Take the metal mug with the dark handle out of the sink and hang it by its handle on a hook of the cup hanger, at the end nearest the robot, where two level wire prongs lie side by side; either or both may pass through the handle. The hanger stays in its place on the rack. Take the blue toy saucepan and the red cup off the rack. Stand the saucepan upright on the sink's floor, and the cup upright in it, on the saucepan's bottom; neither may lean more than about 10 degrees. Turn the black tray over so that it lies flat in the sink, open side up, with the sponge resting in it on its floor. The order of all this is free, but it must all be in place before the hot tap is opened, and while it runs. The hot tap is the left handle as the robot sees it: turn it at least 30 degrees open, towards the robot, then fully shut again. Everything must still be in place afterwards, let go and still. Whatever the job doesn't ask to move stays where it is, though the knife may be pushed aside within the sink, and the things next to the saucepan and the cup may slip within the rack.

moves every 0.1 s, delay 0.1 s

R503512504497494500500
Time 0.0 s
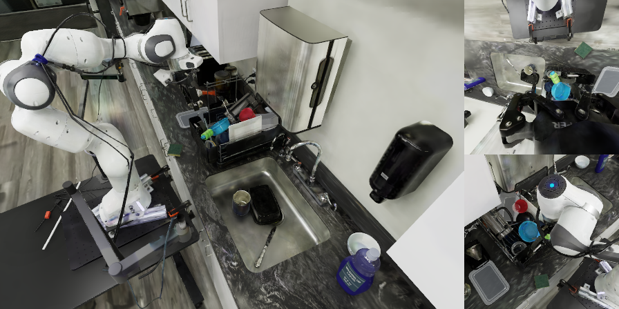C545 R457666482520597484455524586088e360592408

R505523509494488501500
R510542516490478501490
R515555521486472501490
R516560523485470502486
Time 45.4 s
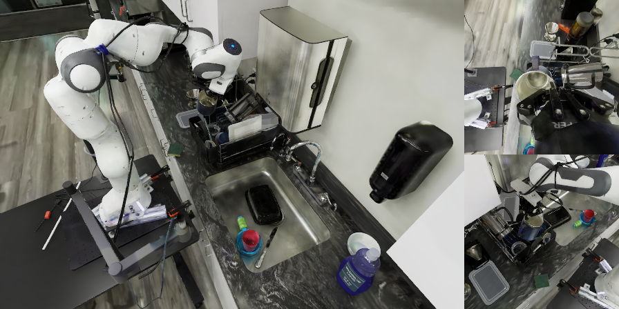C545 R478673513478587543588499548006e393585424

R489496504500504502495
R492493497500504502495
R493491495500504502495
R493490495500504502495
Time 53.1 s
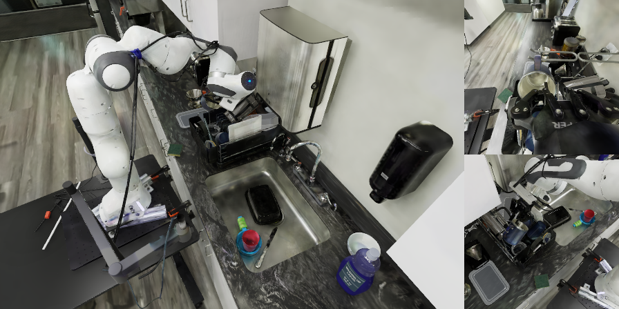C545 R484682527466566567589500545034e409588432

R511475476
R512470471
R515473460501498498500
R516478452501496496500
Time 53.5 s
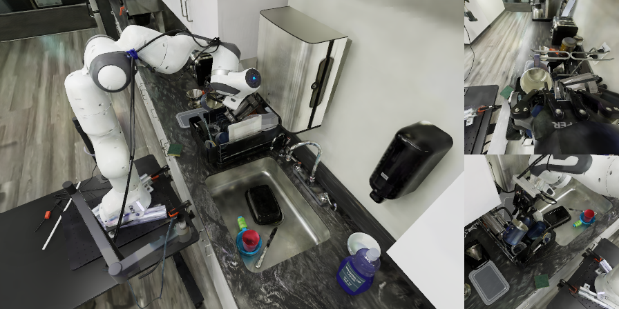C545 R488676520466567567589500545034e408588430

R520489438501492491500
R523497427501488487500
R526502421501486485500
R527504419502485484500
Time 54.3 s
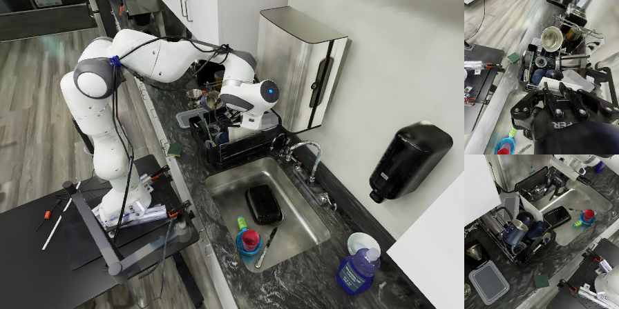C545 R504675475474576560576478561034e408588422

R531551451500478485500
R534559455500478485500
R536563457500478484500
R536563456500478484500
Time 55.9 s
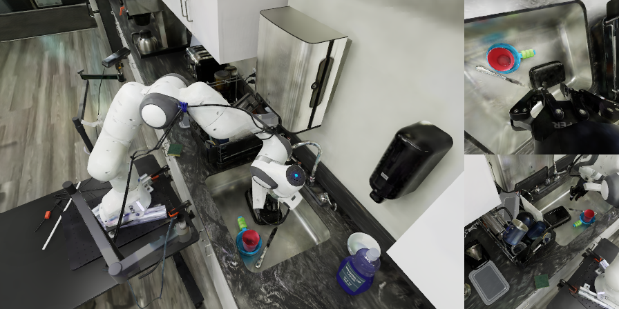C545 R537742418486591538498461592040e450614418

R534573480503487492500
R532570482503487492500
R528560486503489493500
R524550490503491494500
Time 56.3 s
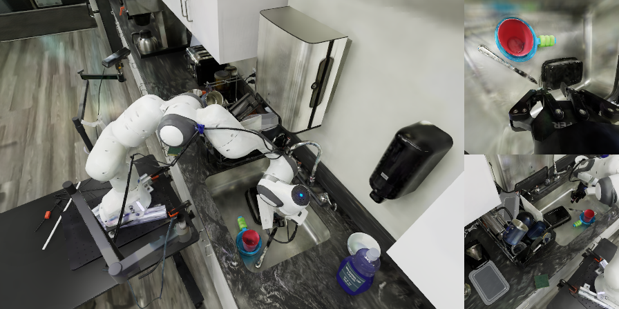C545 R544761410488592536485462591042e460628414

R518533496503493495500
R512520501503495496500
R508511505503497497500
R505507506503497498500
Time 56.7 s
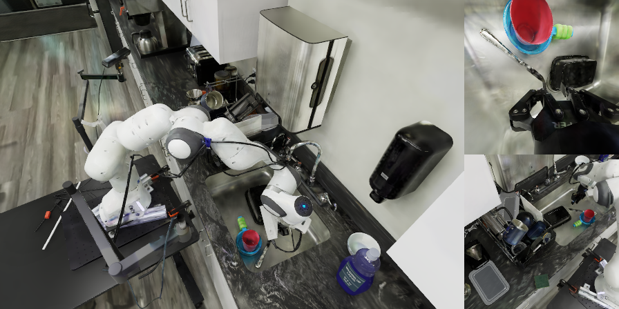C545 R549770407489593536480463590042e464637412

R503507506503498498500
R501508506503498499500
R500508505502498499500
R501507503
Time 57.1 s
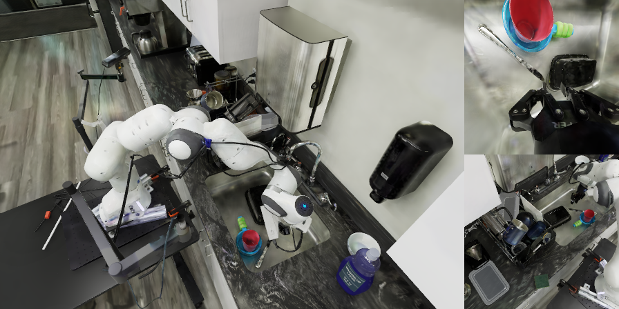C545 R549770408489592537478462590042e465638411

R502505502
R502502501
R502499501
R501498501
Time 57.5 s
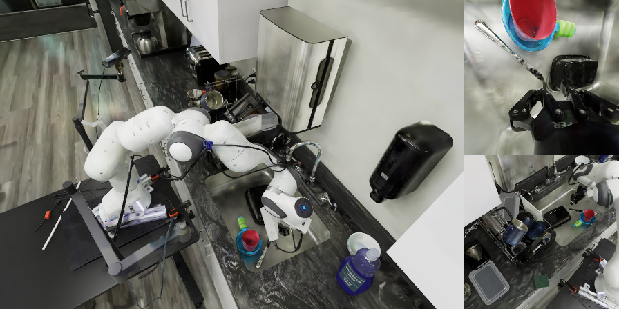C545 R549772408489592537477461589042e465639411

R501498501
R500498501
hold
hold
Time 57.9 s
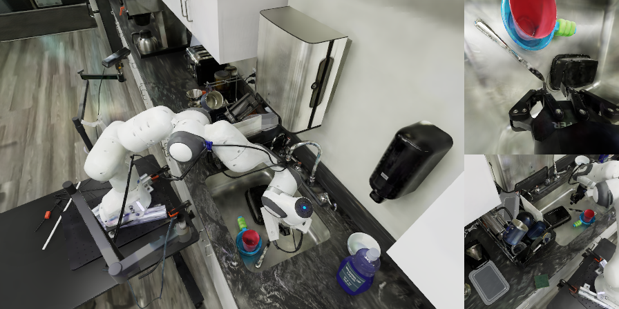C545 R550772408490592537477461589042e465639411

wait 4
R498513502
R497527503
R495542505
R495552507
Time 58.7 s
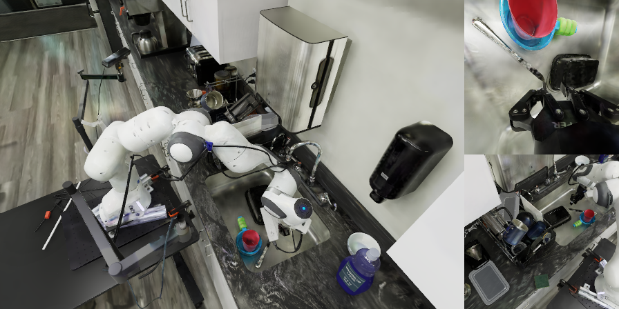C545 R550774409490592538477461589042e466641411

R495543513501500500500
R497530518503500500500
R499515523504500500500
R499505524504500500500
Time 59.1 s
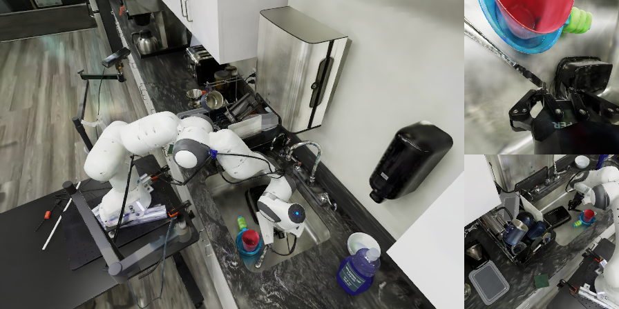C545 R546786413489592538477460589042e467647411

R499501525504500500500
R496501525503500501500
R493502526503500501500
R490502526503501502500
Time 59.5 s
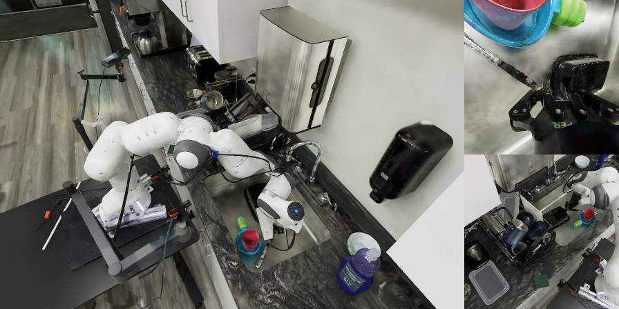C545 R547787420489590542477456587042e468647412

R490503526503501502500
R492503525
R501502522
R508502520
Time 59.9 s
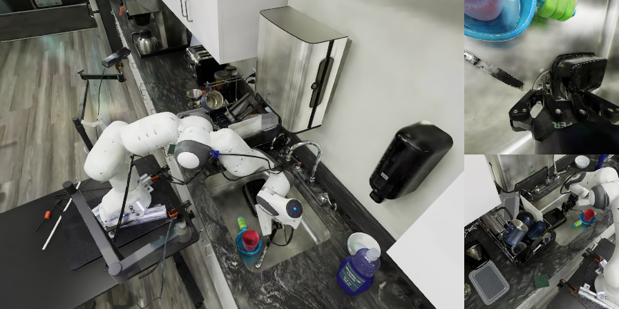C545 R546787427489588546477453585042e468647413

R508502514
R505503511
R502505509499501503500
R499506508499501503500
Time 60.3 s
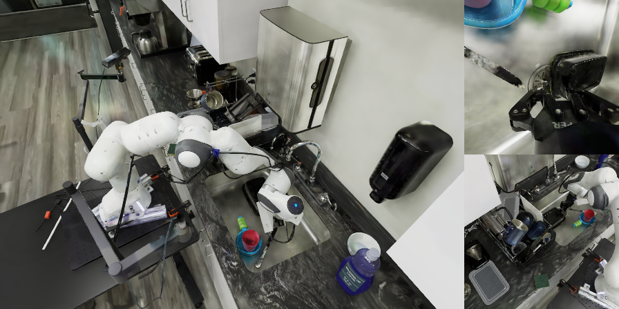C545 R548786430490588546476453585042e468648414

R499507508499501503500
R498506508499501503500
R498506508499501503500
R497505507
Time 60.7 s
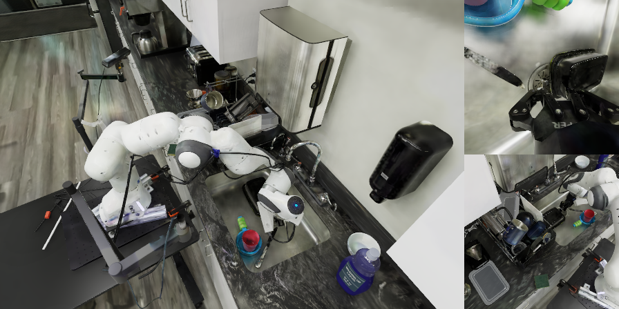C545 R549786430490588546477453585042e468648414

R495504507
R494504506
R493504506
R493504506
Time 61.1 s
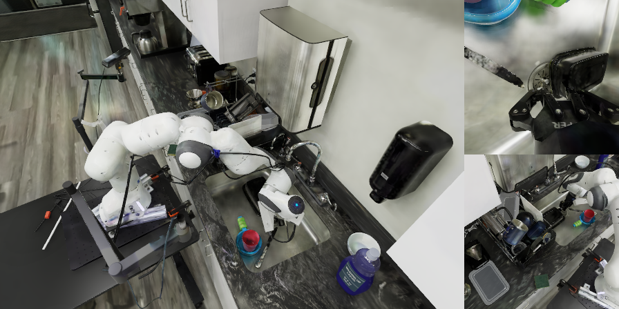C545 R550786430490588546478453586042e468649414

R493504506
R492496508505498503500
R491488511509498505500
R490482514516498506500
R489478517521498507500
R491477521524499506500
R492479523526499505500
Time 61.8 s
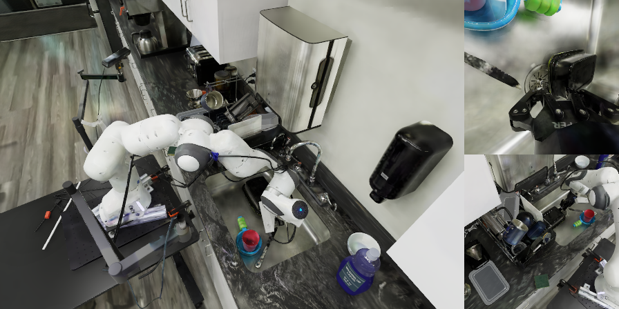C545 R548782431485583554481444581042e468650411

R493480525527499504500
R493481527527499504500
R492481529526499504500
R492481531524499503500
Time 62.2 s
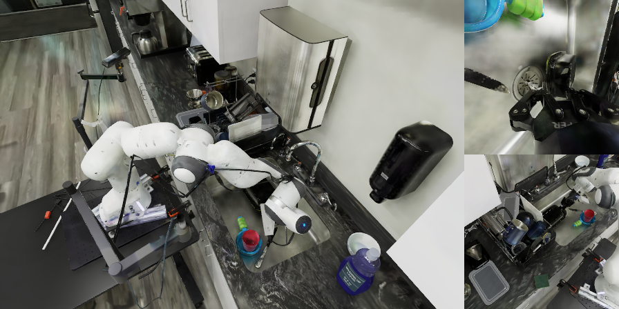C545 R546775434480567571486426566042e467654403

R492480532521498502500
R491478532518498502500
R491473533514496501500
R492469533511495500500
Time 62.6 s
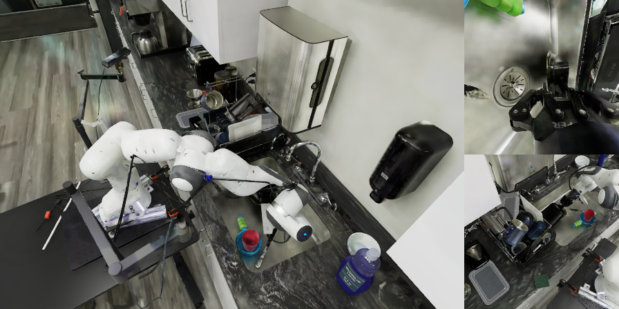C545 R545767440478553582489415552042e467657399

R489468534509494500500
R485467535507494501500
R481468534505493501500
R478468532504494502500
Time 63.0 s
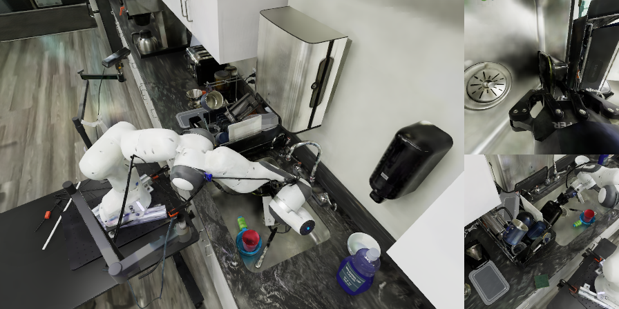C545 R545758449474545586487410543042e467656400

R476468530502494502500
R474468529501494502500
R475467528500495501500
R475466527500496501500
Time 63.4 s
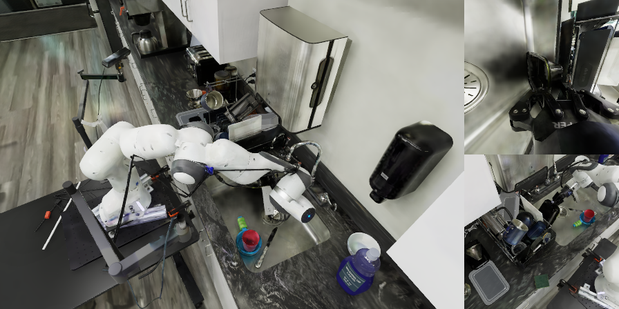C545 R541750459467541585485409538042e467651403

R477467524
R479470521
R485483510499501500472
R490495500498502500472
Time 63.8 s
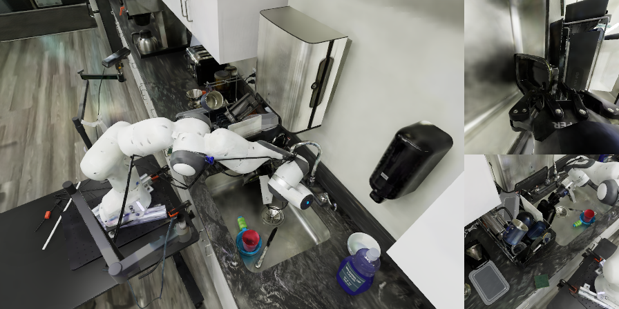C545 R536742468463539584484408536042e466644406

R493500495498503500460
R495501493499503500476
R496503491497503499484
R496504490497502499486
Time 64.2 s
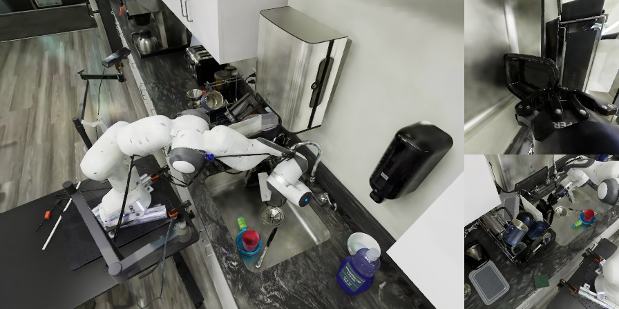C545 R535740470463538585485407535014e465642406

R495505489496502499487
R495506489496502499488
R495506489496502499489
R494506491497501499489
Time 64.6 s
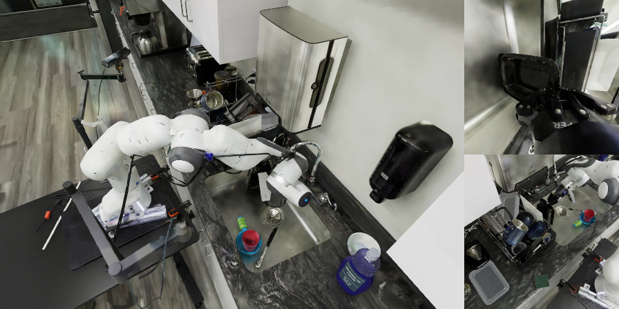C545 R535740469464538585485408535012e465641406

R494506494
R494506496
R495506498
R495506498
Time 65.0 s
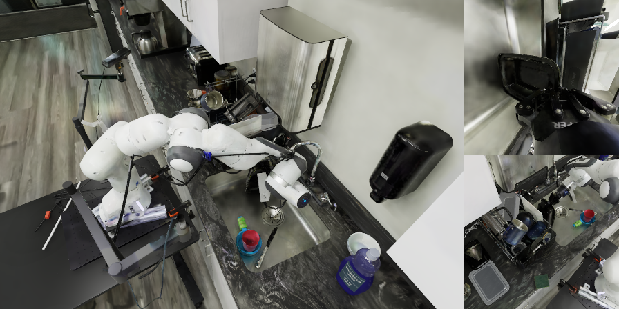C545 R535740468466540585486408537012e464639405

R495506498
R495506498
R495506498
R496506498
R496506498
R496506498
R496506498
R496506498
R496506498
R496506498
R496506498
R496506498
R496506498
R497498489498498499490
R498491480497498498490
R500484471495500500490
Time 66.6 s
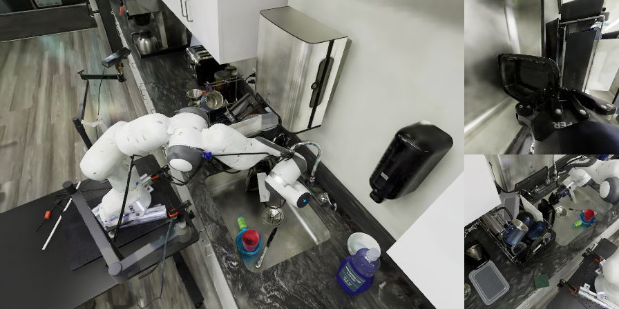C545 R535740467466540585486408538012e464639405

R502477465493501502490
R503474466491505509490
R504472470489509516490
R502476477488512522490
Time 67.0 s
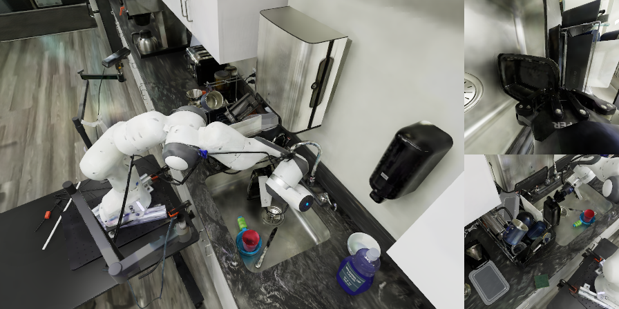C545 R537738457468547583490412546012e462636403

R501481481487514526490
R501486485487515528490
R501489486487515528490
R502490488487515528490
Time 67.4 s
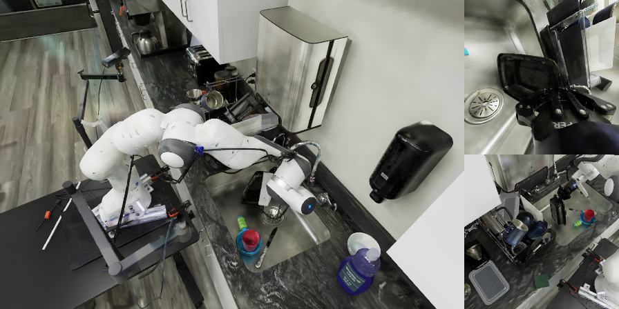C545 R539736449471551581519420557012e461633403

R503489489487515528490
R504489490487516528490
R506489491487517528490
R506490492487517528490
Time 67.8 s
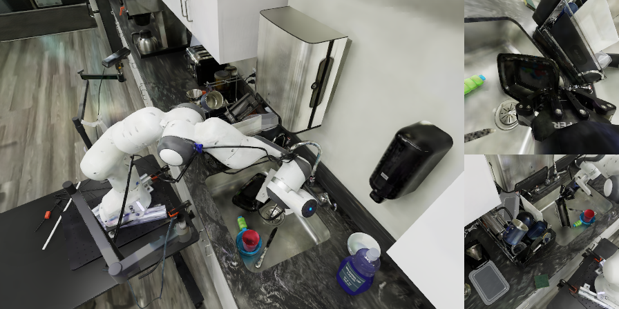C545 R539738443472555579550438561012e461632403

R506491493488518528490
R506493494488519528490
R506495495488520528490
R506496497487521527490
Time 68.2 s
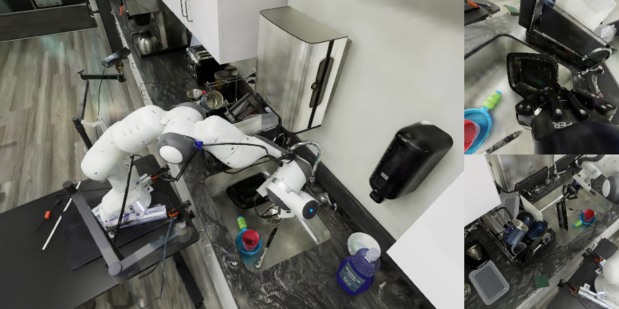C545 R539739438472559576576465555009e461632405

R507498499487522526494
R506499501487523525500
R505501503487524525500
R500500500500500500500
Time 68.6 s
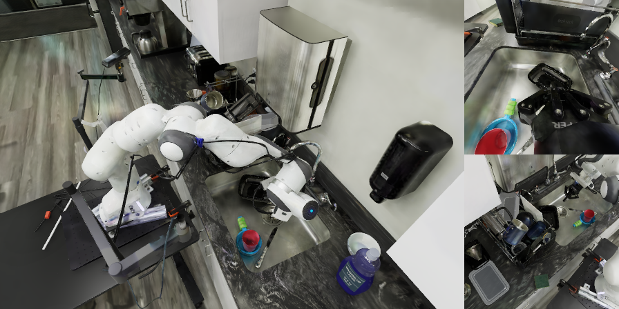C545 R540743434473563572592495539001e461632406

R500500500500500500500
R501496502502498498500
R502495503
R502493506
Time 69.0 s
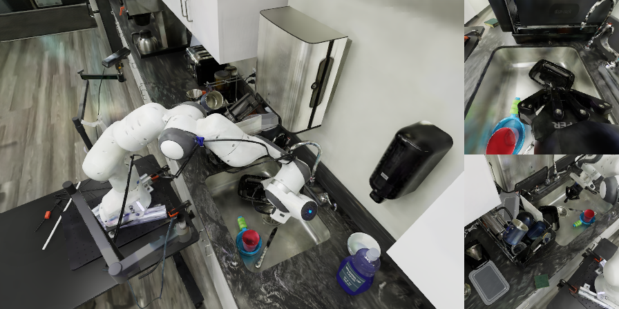C545 R539745432474566571593499535001e461632407

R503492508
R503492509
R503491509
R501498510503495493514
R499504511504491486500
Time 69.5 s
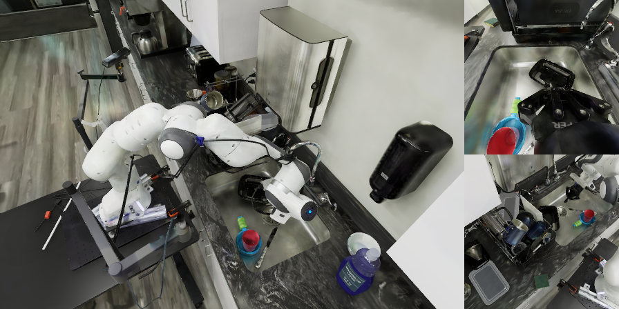C545 R539745432474566571593499536001e461632407

R497511511504489479509
R495517511504488475500
R492518511504488473500
R490517511504487473500
